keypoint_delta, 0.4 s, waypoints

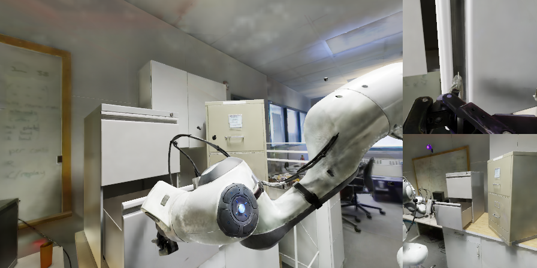R -148 225 474, -59 38 72, 23 93 -30, 82. Camera 682, 0 -5 100, 100 4 0

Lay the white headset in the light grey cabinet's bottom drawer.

R513504498503503502505502501
